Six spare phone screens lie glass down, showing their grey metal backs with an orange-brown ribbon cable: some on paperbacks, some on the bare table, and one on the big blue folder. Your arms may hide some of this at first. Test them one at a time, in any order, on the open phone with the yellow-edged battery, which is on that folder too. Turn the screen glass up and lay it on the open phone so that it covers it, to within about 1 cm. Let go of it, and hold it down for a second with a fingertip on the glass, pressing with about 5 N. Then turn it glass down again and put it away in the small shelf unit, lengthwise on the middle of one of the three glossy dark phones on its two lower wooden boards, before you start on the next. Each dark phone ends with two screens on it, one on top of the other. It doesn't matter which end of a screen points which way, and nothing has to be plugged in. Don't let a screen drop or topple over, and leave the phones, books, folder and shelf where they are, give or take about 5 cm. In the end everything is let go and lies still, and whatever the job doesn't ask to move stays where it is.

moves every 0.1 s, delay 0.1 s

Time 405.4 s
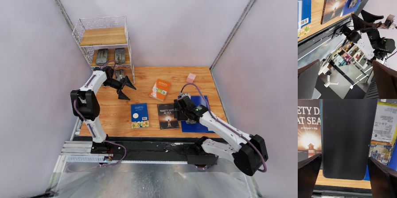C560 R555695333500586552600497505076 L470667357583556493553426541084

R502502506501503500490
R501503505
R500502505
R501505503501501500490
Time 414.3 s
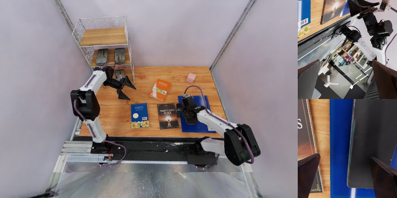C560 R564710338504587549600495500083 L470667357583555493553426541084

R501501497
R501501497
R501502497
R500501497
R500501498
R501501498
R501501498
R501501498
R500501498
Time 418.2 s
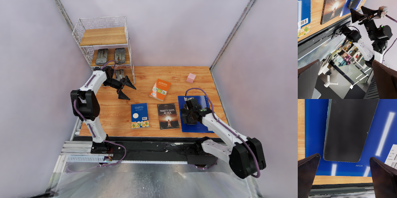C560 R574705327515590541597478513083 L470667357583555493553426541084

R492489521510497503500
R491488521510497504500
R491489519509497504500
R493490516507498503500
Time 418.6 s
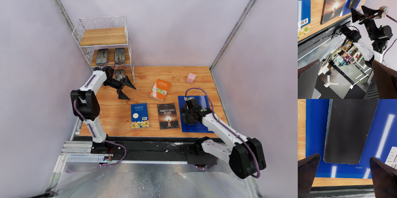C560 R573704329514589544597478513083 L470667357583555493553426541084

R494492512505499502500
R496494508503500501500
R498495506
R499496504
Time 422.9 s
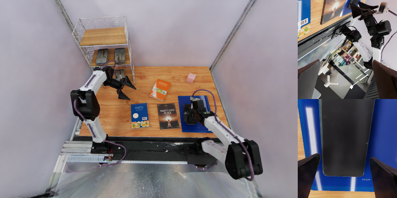C560 R575711330506588547600495498083 L470667357583555493553426541084

R499499502
hold
hold
hold
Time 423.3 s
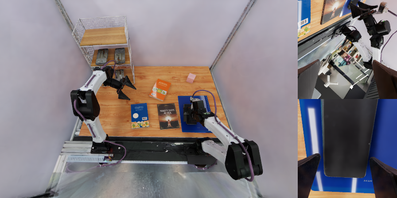C560 R575711331504588548600496498083 L470667357583555493553426541084

hold
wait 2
R501501499499500499478
R501501499499500499478
R501501499499500499483
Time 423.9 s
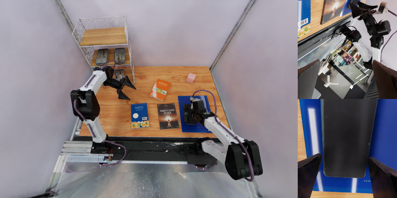C560 R575711331504588548600496498077 L470667357583555493553426541084

R501501499499500499486
R501501499499500499486
R501501499499500499486
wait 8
R502492500 L503499502503502499500
R502484500 L505497504506505498500
R502470502501501499490 L511496514511509497500
R501457505 L516494523516512496500
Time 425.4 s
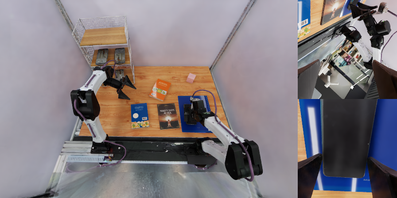C560 R575710330505588546600496498076 L470666358583555494553425539084

R499446512508500499490 L517496519515511496500
R496441517511499498490 L516498510514508497500
R497455513510499498490 L510499501509505497500
R488461515513496498490 L502499490507502498500
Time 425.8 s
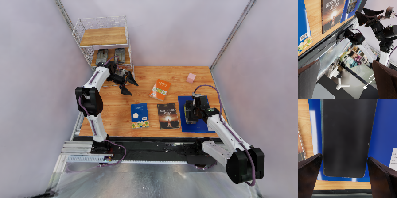C560 R575698333506586550600495498076 L474666365584555494554420525084

R480465519517494498490 L497499477505500499500
R469470519521489496490 L494498470503499499500
R462474521525487496490 L493491472505499499500
R458474524528487497490 L496487484507499499500
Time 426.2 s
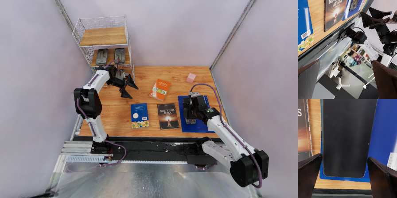C560 R571693334505583556599490505076 L473669360584554493554420527084

R457477524528487497490 L497491491505499499500
R457475524528488498490 L499496496503500500500
R455471525529487499490 L499498496
R467474522524492500490 L499497496
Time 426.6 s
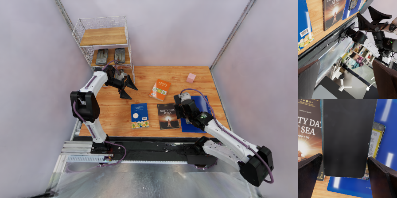C560 R555689338495568573595481524076 L473666357584554496554419524084

R466475520523491500490 L499497496
R463474518524489500490 L499497496
R468477515521490500490 L499497497
R462475513522488500490 L499497498
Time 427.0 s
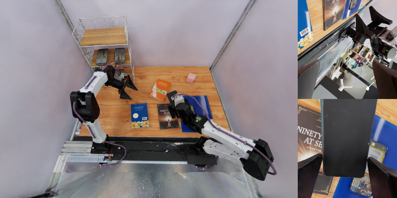C560 R545687340487556582591473532076 L473666356584554496554419524084

R460471514523488501490 L500498499
R465474512520490502490
R461473511521488502490
R459470511523487502490
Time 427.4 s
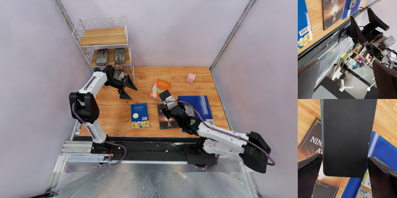C560 R535685342478546586584465541076 L473665356584554497554419523084

R452469509526484501490
R447468507527482501490
R447465507528482502490
R447461507528482503490
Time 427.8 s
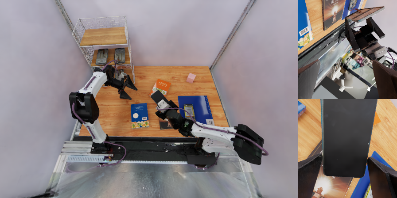C560 R525684343467535588575454547076 L473665356584554497554419523084

R447461505528481503490
R446461502528479503490
R446462500526478503490
R449462498524479504490
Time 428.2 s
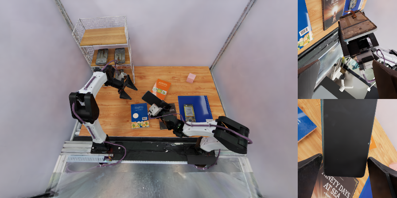C560 R510683345453521586561438548076 L473665356584554497553419522084

R455461497522482506490
R458460497519484507490
R462461498517486508490
R465461499514488509490
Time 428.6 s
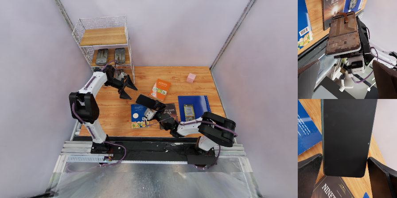C560 R502684345442514580549427548076 L473665356584554497553419522084

R468462499513489510490
R471465499511490510490
R475466498510492510490
R477468499508493510490
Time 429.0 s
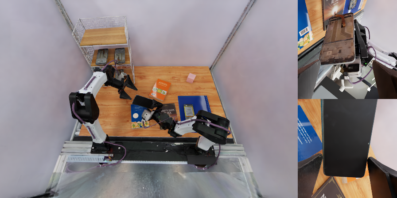C560 R497684345438510577545424547076 L473665356584554497554419522084

R478470499507494509490
R478471500507494509490
R480472499506494509490
R482471498506495510490
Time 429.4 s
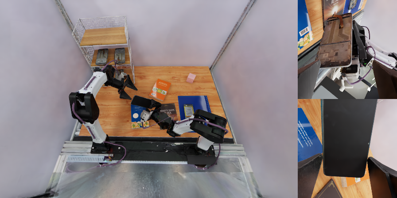C560 R495684346437510577544423546076 L473665356584554497554419522084

R484469498506495511490
R484469498506495511490
R484469498506495511490
R484469498506496511490
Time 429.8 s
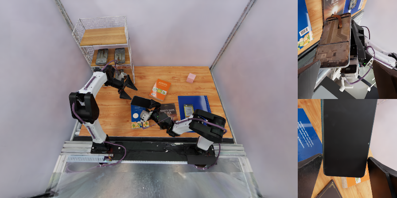C560 R494684346436510576543422546076 L473665356584554497554419522084

R486472499505496510490
R490479498504497507490
R496488499502498504490
R499495499
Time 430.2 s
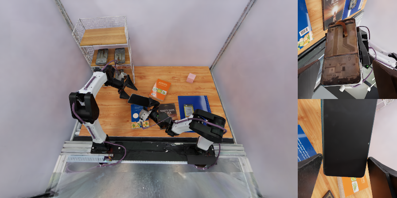C560 R490677345433501574548424544076 L473665356584554497554419522084

R501498499
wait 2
L500500499
L501500497500499499500
L502500492
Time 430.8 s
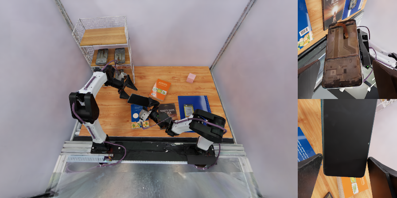C560 R490677345432500574548424544076 L473665356584554497554419522084

L502498488
L503493486
L502489487503498498500
R501503500 L502489491503498498500
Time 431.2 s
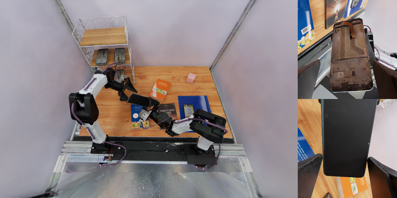C560 R490676345432499573548424544076 L472668353584554496554419524084

R501504500 L501492494
R501504501 L501494495
R501504501 L500496493497497499500
R502504501 L499495492494496499500
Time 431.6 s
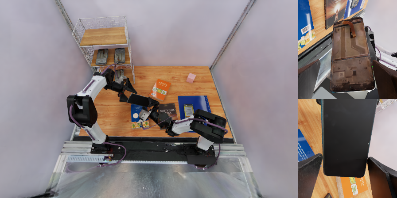C560 R490676345432499573548425544076 L472668351584554498553418522084

R502504501 L499493491490494499500
R502504502 L500491491487492499500
R502504502 L500491491486491500500
R502504501 L501490492486491500500
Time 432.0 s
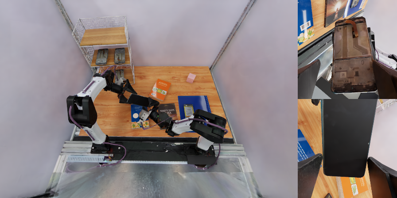C560 R490676345431499573548425545076 L472669350584554497552421531084

R502504501 L501489494488492500500
R502504501 L501490496490494499500
R502503501 L501490496493495499500
R501503501 L501491496495497499500
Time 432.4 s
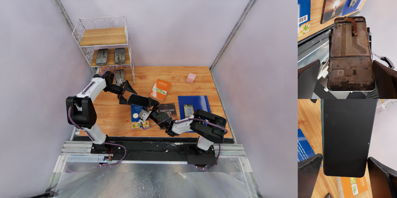C560 R490676345431500573548424545076 L472669349584555497551424541084

L500492496496497499500
L500491496497498499500
L500491496498498499500
L500492496
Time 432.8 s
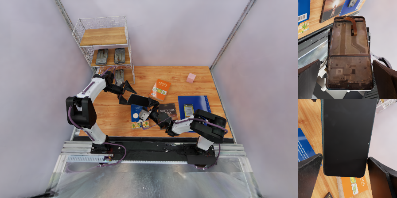C560 R490676345432500573548424545076 L472669349584555497550425544084

L501493497
L501496497
R501503500 L501498497
R501503500 L501498498
